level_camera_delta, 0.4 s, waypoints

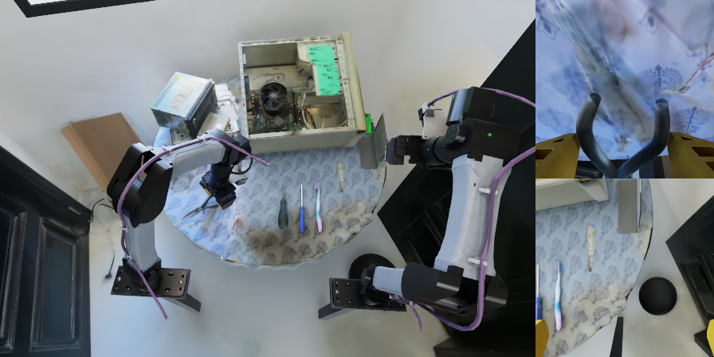R 366 565 392, 4 87 49, 100 -1 -7, 93. L -140 826 396, -18 97 -16, 69 1 -73, 53. Camera 886, 2 87 50, 100 -3 0

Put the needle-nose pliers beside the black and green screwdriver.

R500500500 L508500498500515496459
